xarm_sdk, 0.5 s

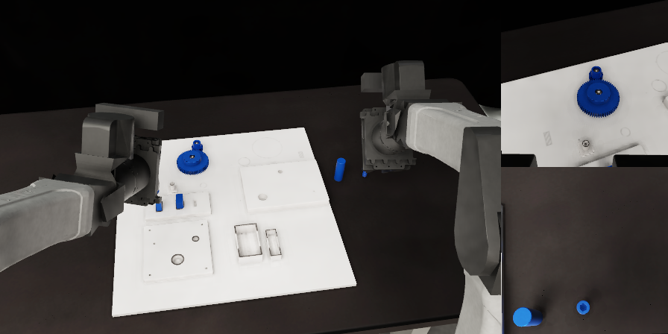R 455 -314 71, 63 -11 -77, -16 -99 1, 25. L 456 78 92, 79 -29 -54, -35 -94 0, 10. Camera -121 10 706, 69 -12 -71, -16 -99 0
right.set_servo_cartesian([454.6, -313.8, 71.4, 179.4, -40.0, -8.9])
right.set_gripper_position(292)
left.set_servo_cartesian([456.2, 78.2, 91.7, 179.7, -57.1, -20.2])
left.set_gripper_position(116)

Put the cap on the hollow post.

right.set_servo_cartesian([451.6, -313.5, 74.0, 180.1, -40.3, -7.9])
right.set_gripper_position(302)
left.set_servo_cartesian([452.3, 76.1, 82.7, 180.5, -56.4, -21.5])
left.set_gripper_position(0)
